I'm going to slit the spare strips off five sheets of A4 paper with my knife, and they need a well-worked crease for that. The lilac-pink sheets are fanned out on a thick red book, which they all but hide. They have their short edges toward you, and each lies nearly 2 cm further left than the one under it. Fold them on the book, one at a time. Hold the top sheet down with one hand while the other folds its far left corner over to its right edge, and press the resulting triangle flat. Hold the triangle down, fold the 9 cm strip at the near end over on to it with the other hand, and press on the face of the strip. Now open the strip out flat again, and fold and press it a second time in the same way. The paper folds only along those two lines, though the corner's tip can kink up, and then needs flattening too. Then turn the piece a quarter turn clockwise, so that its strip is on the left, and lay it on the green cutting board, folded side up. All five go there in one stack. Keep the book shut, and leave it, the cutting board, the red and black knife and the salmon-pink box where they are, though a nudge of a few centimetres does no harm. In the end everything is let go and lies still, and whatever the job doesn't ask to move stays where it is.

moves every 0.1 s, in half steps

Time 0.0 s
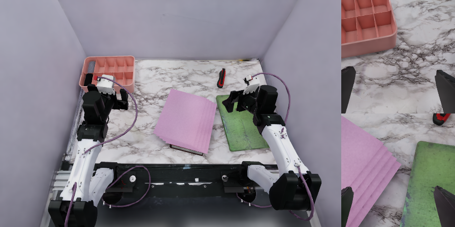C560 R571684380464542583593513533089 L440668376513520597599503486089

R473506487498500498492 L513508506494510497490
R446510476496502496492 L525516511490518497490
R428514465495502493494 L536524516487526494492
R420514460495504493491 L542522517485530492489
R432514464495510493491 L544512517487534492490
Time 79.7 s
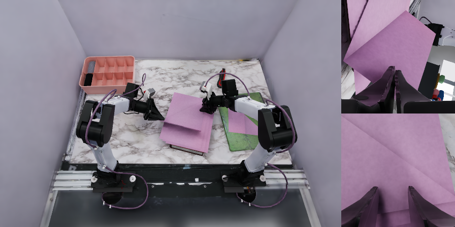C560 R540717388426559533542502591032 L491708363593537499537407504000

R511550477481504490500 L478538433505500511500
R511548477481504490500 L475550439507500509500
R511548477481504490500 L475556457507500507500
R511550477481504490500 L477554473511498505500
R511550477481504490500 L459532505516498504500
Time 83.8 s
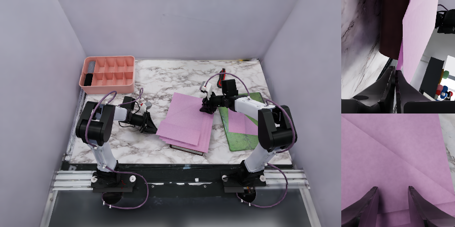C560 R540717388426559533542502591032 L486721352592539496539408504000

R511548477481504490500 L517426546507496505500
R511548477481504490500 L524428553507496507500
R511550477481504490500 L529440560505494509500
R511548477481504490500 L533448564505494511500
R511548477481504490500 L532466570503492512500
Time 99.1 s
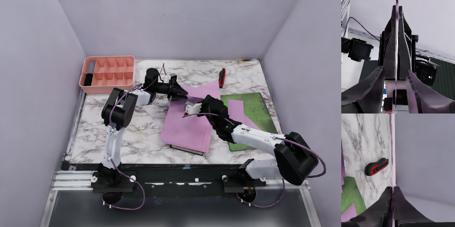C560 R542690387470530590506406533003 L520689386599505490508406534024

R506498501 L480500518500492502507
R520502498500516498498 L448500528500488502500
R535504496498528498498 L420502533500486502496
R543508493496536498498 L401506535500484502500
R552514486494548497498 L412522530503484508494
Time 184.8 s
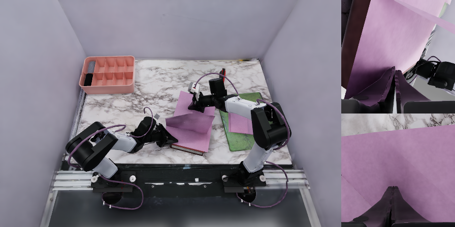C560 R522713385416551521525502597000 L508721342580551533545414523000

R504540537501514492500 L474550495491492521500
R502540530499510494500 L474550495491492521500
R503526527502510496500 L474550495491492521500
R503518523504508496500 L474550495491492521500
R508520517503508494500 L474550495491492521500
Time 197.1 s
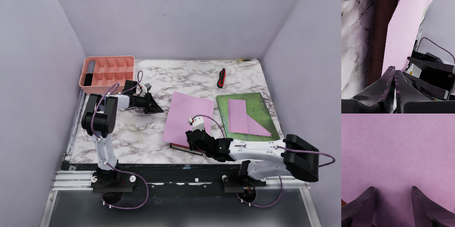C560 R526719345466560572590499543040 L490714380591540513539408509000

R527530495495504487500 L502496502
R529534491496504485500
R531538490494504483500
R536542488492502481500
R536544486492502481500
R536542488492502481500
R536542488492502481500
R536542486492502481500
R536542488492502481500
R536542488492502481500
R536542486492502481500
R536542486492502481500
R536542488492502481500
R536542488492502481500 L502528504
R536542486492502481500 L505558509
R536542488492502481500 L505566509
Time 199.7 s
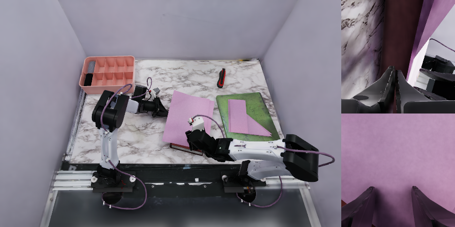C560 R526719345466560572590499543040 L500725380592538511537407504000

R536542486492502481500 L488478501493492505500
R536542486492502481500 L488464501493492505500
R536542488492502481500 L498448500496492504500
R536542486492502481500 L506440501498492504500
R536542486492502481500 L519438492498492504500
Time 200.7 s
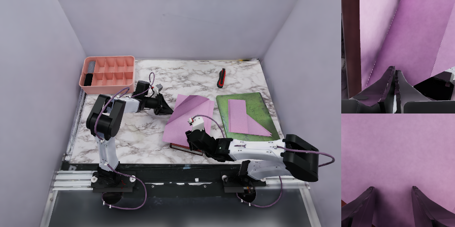C560 R526719345466560572590499543040 L504712377592538511538408505000

R536542486492502481500 L494502503495492505500
R536542488492502481500 L494502501495492505500
R536542486492502481500 L494500501498494504500
R536542486492502481500 L496498500
R536542486492502481500 L496498500
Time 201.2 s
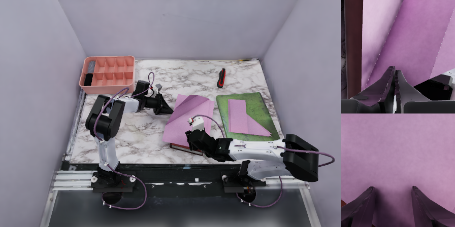C560 R526719345466560572590499543040 L504712377591540513539408507000

R536542486492502481500 L496502498
R536542486492502481500 L498504498
R536542486492502481500 L498504498
R536542486492502481500
R536542486492502481500
R536542488492502481500
R536542486492502481500 L514492487
R536542486492502481500 L529484473
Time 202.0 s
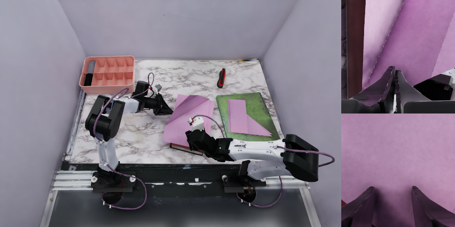C560 R526719345466560572590499543040 L503713377590541513540409508000

R536542486492502481500 L545484463
R536542486492502481500 L557484460
R536542486492502481500 L562494467506500497500
R536542486492502481500 L559504475506498499500
R536542486492502481500 L561504497505492513500
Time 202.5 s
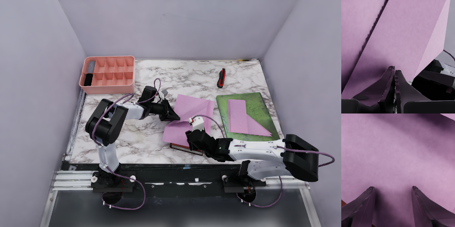C560 R526719345466560572590499543040 L512713368590543511542410510000

R536542488492502481500 L567500516503486525500
R536542486492502481500 L571496530502482536500
R536542486492502481500 L572494541501478544500
R536542486492502481500 L566504538496476550500
R536542486492502481500 L559522531492474555500
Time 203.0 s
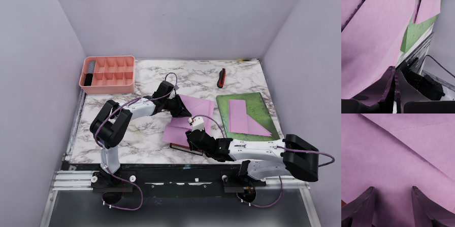C560 R526719345466560572590499543040 L526708372579558520557418510000

R536542486492502481500 L534558520484480547500
R536542486492502481500 L511588509481486538500
R536542486492502481500 L492598503480490530500
R536542486492502481500 L491586505483492522500
R536542486492502481500 L490572501488494519500
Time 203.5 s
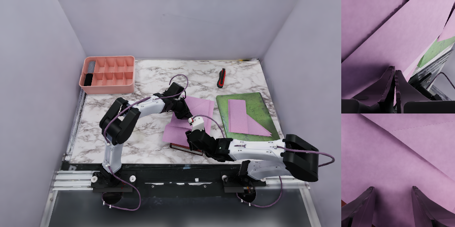C560 R526719345466560572590499543040 L528718372566573518570432521000

R536542486492502481500 L488562499490496517500
R536542486492502481500 L484560496490498519500
R536542486492502481500 L488554497492498515500
R536542486492502481500 L485556494490498517500
R536542486492502481500 L483562490490498519500
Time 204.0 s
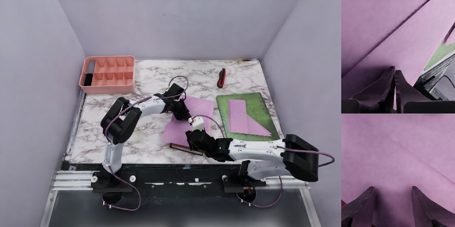C560 R526719345466560572590499543040 L527720371563575518572434522000

R536542486492502481500 L479568488488498521500
R536542486492502481500 L478572485487498523500
R536542486492502481500 L474578485485498524500
R536542486492502481500 L472582483485498526500
R536542486492502481500 L468586480483498528500
R536542486492502481500 L468588480483498528500
R536542486492502481500 L468588480483498528500
R536542486492502481500 L468586482485498526500
R536542486492502481500 L468586480485498526500
R536542486492502481500 L468586480485498526500
R536542486492502481500 L468588480483498528500
R536542486492502481500 L468588480483498528500
R536542486492502481500 L468588480483498528500
R536542486492502481500 L468586482485498526500
R525528491495502487500 L479558488490498519500
R515512496497502494500 L489530493495500511500
R504498498500500500500 L498502498498500504500
R502496498 L498500498500500502500
R504466498 L498484498
R504436500 L498466500
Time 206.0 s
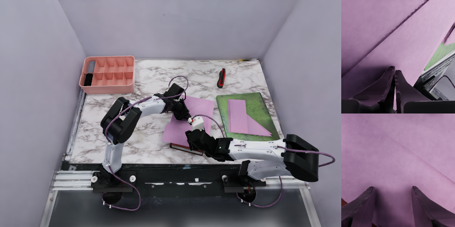C560 R526718345466561572590499543040 L527720371563575518572434522000

R514422522500490500500 L498454500
R518416548504480504500 L502442504
R527436560504474502500 L507438511
R529452564506466499500 L482450500507504491500
R517458558508456497500 L453466488508508485500
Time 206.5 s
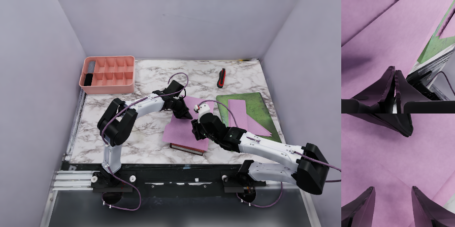C560 R531707353460563567586501550040 L525714370563576517572435524000

R510456555512454501500 L436480478506510481500
R507460559516452504500 L429488472509514477500
R503466561518450504500 L437486470511518471500
R501472561520452504500 L447484470514522469500
R498474568521452507495 L445480471516522468500
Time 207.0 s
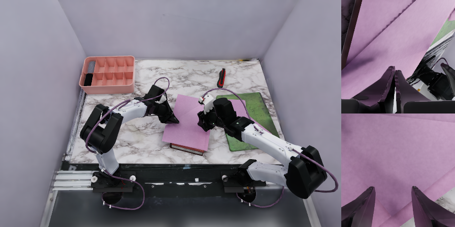C560 R537706363448564556574501568040 L508714364570570515566429524000

R498474572525450509495 L445478471518524466500
R498470572527452509500 L445480469518524468500
R499472574531452510500 L444486465518524468500
R499470574531450510500 L444490461518524468500
R502472573531454510500 L446494459516524470500
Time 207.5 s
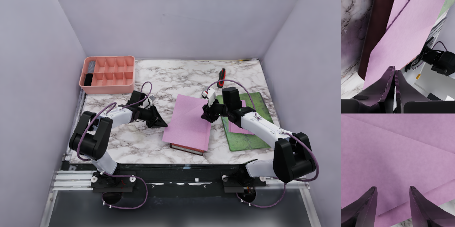C560 R540708373436562546558500581036 L495714359580559514556419518000

R506474573531454510495 L447502456516524470500
R506478569529452507495 L449508452518526468500
R508480565527454507500 L454514448516526470500
R503502543515466506500 L474528461515522476500
R498526518504476502500 L497540477514520482500
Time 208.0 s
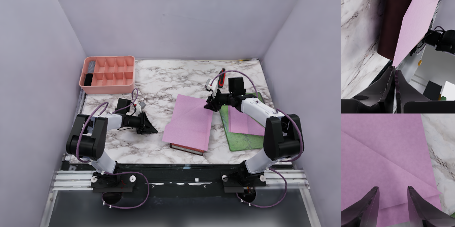C560 R544708388425556536539494592031 L483718351588546511545411510000

R492540499496484502500 L514554484508516487500
R494542501492490501500 L517562490505512491500
R495530505496492502500 L517538494507510491500
R495522507498494502500 L516518498507508491500
R495512509500494504500 L514502500507508491500
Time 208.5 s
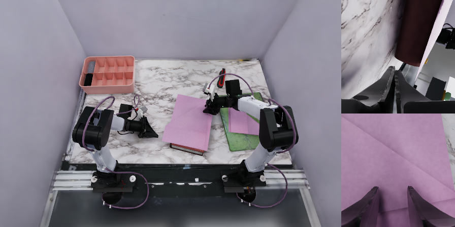C560 R544717387425559528536501593031 L483726350589545510544411507000

R495508509500496504500 L512500497503508492500
R500516502498498502500 L511502491499508494500
R505522495494500497500 L509502489495508493500
R509528489493500495500 L509502491495506493500
R512532485491500495500 L505502495496504496500
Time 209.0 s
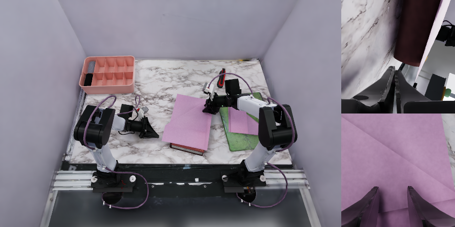C560 R543718387424559527535502594031 L485727349590542508542409506000

R512538483489502495500
R514542480487502492500 L502496502
R515546476485502492500 L502498502
R517550474483502490500 L500498504
R517550474483502490500 L500498504
R517550474483502490500 L500498504
R517550474483502490500 L500498504
R517550474483504490500
R517550474483504490500
R517550474483504490500
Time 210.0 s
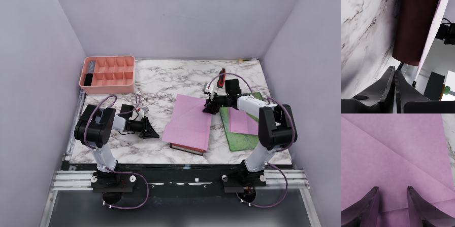C560 R543718387424559527535501594031 L485727349591541507541409506000

R517550474483504490500
R517550474483504490500
R517550474483504490500
R517550474483504490500
R517550474483504490500 L526504501
R517550474483504490500 L554506502
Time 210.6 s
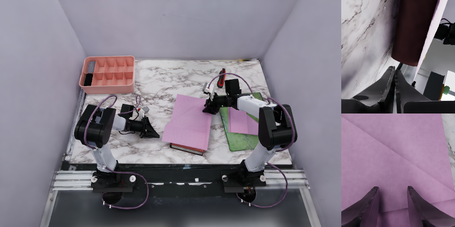C560 R543718387424559527535501594031 L486726349591541506541409505000

R517550474483504490500 L552506502
R517550474483504490500 L532508506
R517550474483504490500 L505504511502492502500
R517550474483504490500 L495502511502490504500
R517550474483504490500 L493494507502492504500
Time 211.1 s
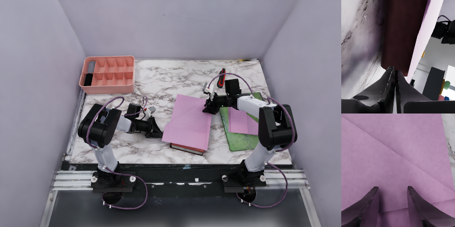C560 R543718387424559527535501594031 L493725348592540503540408505000

R517550474483504490500 L493482507502492504500
R517550474483504490500 L493468507502494504500
R517550474483504490500 L493458509504494504500
R517550474483504490500 L500450518504494504500
R517550474483504490500 L505444525502494504500
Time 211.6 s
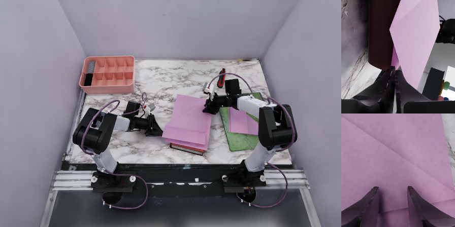C560 R543718387424559527535501594031 L493719349592540504540408504000

R517550474483504490500 L512446536500492504500
R517550474483504490500 L517446544499492506500
R517550474483504490500 L522458553497492508500
R517550474483504490500 L526464557497492510500
R517550474483504490500 L527484562497492510500
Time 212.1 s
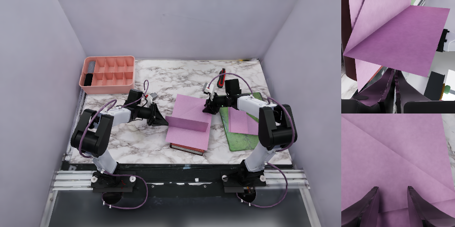C560 R543718387424559527535501594031 L497707359591540507540408502000

R517550474483504490500 L525506561495490511500
R517550474483504490500 L529532558491490511500
R517550474483504490500 L536542553493490511500
R517550474483504490500 L558536539496490520500
R517550474483504490500 L575526529500490530500
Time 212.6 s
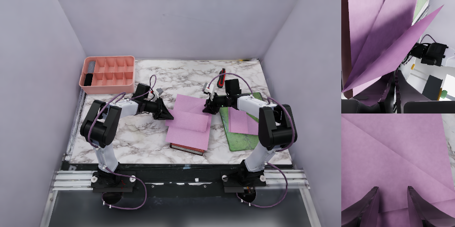C560 R543718387424559527535501594031 L503710367589545507544411507000

R517550474483504490500 L562512523505490527500
R517550474483504490500 L562512521504488533500
R517550474483504490500 L558526521500484538500
R517550474483504490500 L544532519496484534500
R517550474483504490500 L555534514498486538500
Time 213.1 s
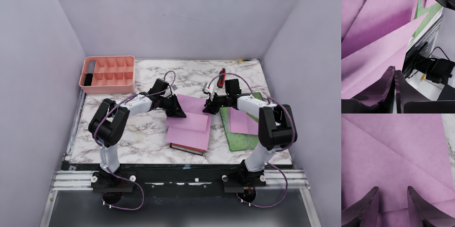C560 R543718387424559527535501594031 L519709369581558508558419503000

R517550474483504490500 L557536513495484542500
R517550474483504490500 L544532519498484536500
R517550474483504490500 L522546515497486528500
R517550474483504490500 L493564509491486523500
R517550474483504490500 L482572514489486521500
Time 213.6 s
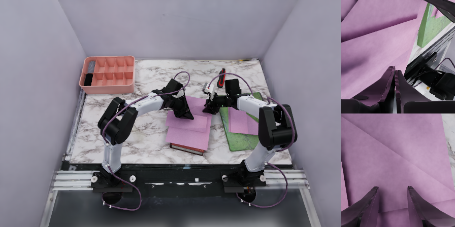C560 R543718387424559527535501594031 L527713368571570508569428507000

R517550474483504490500 L486570514490490517500
R517550474483504490500 L480562512494490517500
R517550474483504490500 L477554509496490520500
R517550474483504490500 L473548507498490520500
R517550474483504490500 L475544507498492518500
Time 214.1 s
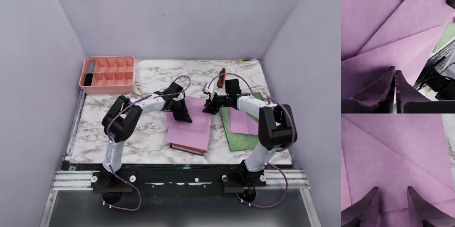C560 R543718387424559527535501594031 L526720368567574505573433511000

R517550474483504490500 L471550505496492520500
R517550474483504490500 L468556502495492522500
R517550474483504490500 L466562500495492524500
R517550474483504490500 L462566500493490525500
R517550474483504490500 L460572497493490527500
R517550474483504490500 L456576495493490529500
R517550474483504490500 L454580495490490531500
R517550474483504490500 L454580495490490531500
R517550474483504490500 L454580495492490531500
R517550474483504490500 L456578495492490531500
R517550474483504490500 L456578497493490529500
R517550474483504490500 L456578495492490531500
R517550474483504490500 L456578495493490529500
R517550474483504490500 L454578495492490531500
R517550474483504490500 L456578495492490531500
R517550474483504490500 L478538497496496516500
R517550474483504490500 L500494502500500500500
R517550474483504490500 L500478502
R517550474483504490500 L498462502
R517550474483504490500 L471464511503500490500
R517550474483504490500 L443468520507500479500
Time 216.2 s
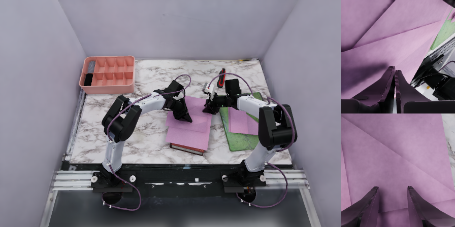C560 R543718387424559527535502594031 L525718368568574503573433513000

R517550474483504490500 L423474525509498471500
R517550474483504490500 L412476530514498465500
R517550474483504490500 L418472531519502460500
R517550474483504490500 L432470526521506460500
R517550474483504490500 L430468526523508458500
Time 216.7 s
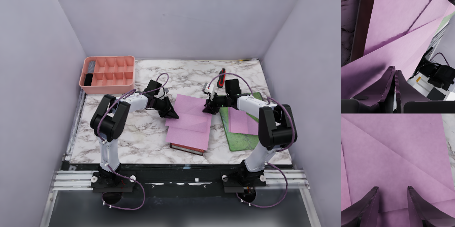C560 R543718387424559527535501594031 L508718373579561506559421517000

R517550474483504490500 L427468524523508458500
R517550474483504490500 L429470520523508460500
R517550474483504490500 L425484517522506466500
R517550474483504490500 L428500514519508472500
R517550474483504490500 L431514508517508478500
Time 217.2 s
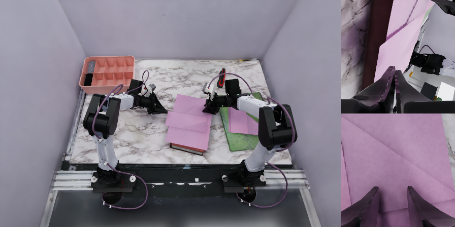C560 R543718387424559527535501594031 L493714379589544512542410511000

R517550474483504490500 L456542499512508485500
R517550474483504490500 L479566489507508491500
R517550474483504490500 L502576482505508495500
R517550474483504490500 L510574483504506496500
R517550474483504490500 L536554482506504499500
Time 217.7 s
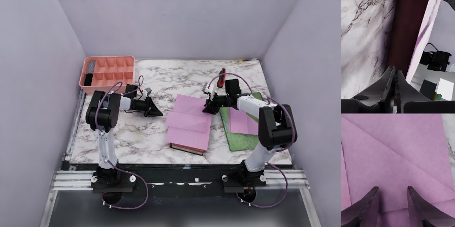C560 R543718387424559527535501594031 L489724380591540511539408509000

R517550474483504490500 L563534479506504497500
R517550474483504490500 L556516482506502499500
R517550474483504490500 L535512494
R517550474483504490500 L505510505502494502500
R517550474483504490500 L491508509500490504500
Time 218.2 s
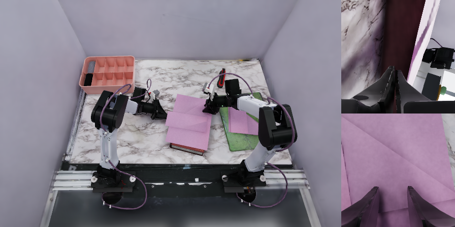C560 R543718387424559527535501594031 L498725376593537507537407505000

R517550474483504490500 L489500505500492504500
R517550474483504490500 L489488505500492504500
R517550474483504490500 L489476505502492504500
R517550474483504490500 L491462505502492504500
R517550474483504490500 L494442497504494504500
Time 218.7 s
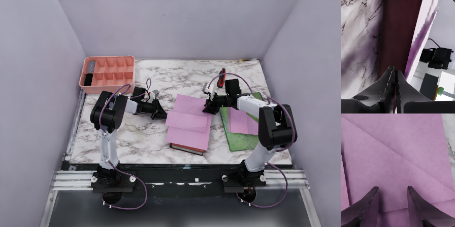C560 R543718387424559527535501594031 L498723376592537507537407507000

R517550474483504490500 L499432490504494502500
R517550474483504490500 L501430474504494502500
R517550474483504490500 L503436458502494504500
R517550474483504490500 L499454439499496506500
R517550474483504490500 L498468427495496507500
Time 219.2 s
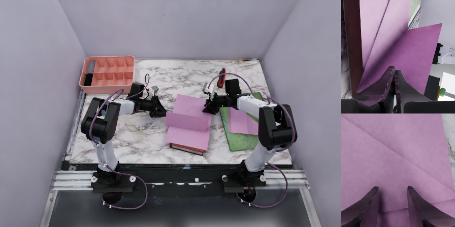C560 R543718387424559527535501594031 L498710370593536509536407504000

R517550474483504490500 L493490425495498507500
R517550474483504490500 L487504424495496509500
R517550474483504490500 L483520425497498510500
R517550474483504490500 L482532427499498510500
R517550474483504490500 L481544435501498508500
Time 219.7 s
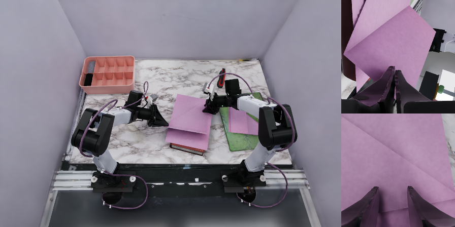C560 R543718387424559527535501594031 L497709357592539506538408507000

R517550474483504490500 L481558439503500508500
R517550474483504490500 L483560460507498505500
R517550474483504490500 L483558476512498503500
R517550474483504490500 L464536500514498502500
R517550474483504490500 L448524516514498502500
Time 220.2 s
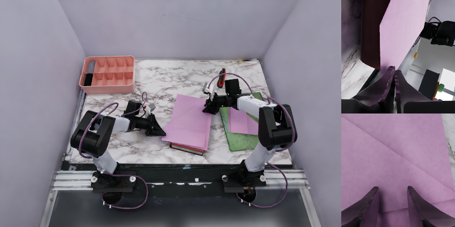C560 R543718387424559527535501594031 L492718349591541506541409508000

R517550474483504490500 L435512521510498503500
R517550474483504490500 L452508511
R517550474483504490500 L470516499504506500500
R517550474483504490500 L483528490500508500500
R517550474483504490500 L485532488498506498500
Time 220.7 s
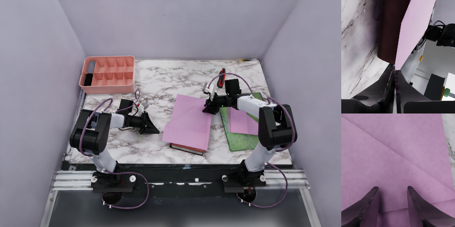C560 R543718387424559527535501594031 L485720352590542508542409506000

R517550474483504490500 L489530493
R517550474483504490500 L496524496
R517550474483504490500 L500522496
R517550474483504490500 L500524496
R517550474483504490500 L501526494
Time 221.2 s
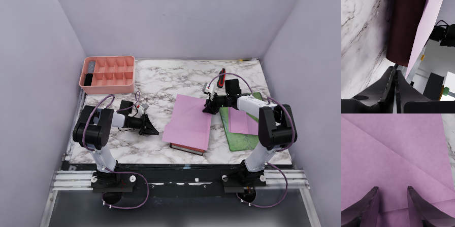C560 R543718387424559527535501594031 L484723352590542507542409506000

R517550474483504490500 L503526490
R517550474483504490500 L501522488
R517550474483504490500 L502516486
R517550474483504490500 L499512488
R517550474483504490500 L500510486
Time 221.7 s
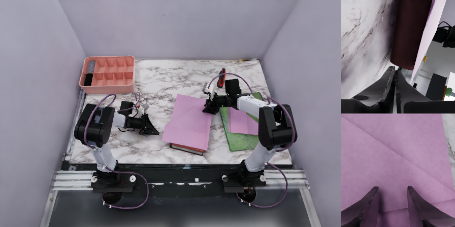C560 R543718387424559527535501594031 L485725353591542508541409504000

R517550474483504490500 L500512484
R517550474483504490500 L498512484
R517550474483504490500 L500510486
R517550474483504490500 L501504492
R517550474483504490500
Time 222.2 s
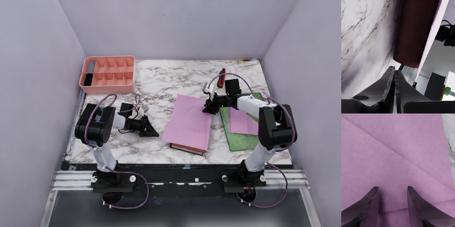C560 R543718387424559527535501594031 L484727351591542507541409505000

R517550474483504490500
R517550474483504490500
R517550474483504490500
R517550474483504490500
R517550474483504490500 L527504493
R517550474483504490500 L556506488
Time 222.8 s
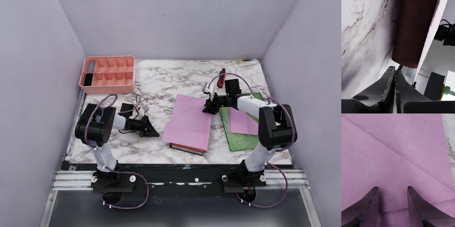C560 R543718387424559527535501594031 L486726350591540506540409505000

R517550474483504490500 L553504492
R517550474483504490500 L531502510504496504500
R517550474483504490500 L507496527505490505500
R517550474483504490500 L495494530505488507500
R517550474483504490500 L495484528505490507500
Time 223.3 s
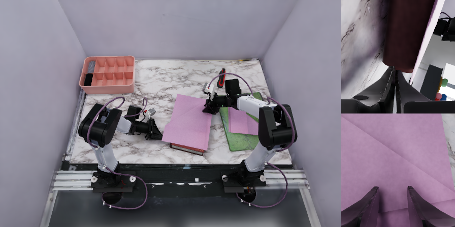C560 R543718387424559527535501594031 L492726346592540501539408506000

R517550474483504490500 L495474526507490505500
R517550474483504490500 L495460526507492505500
R517550474483504490500 L495450528509492505500
R517550474483504490500 L500440534507492505500
R517550474483504490500 L507434543505492505500
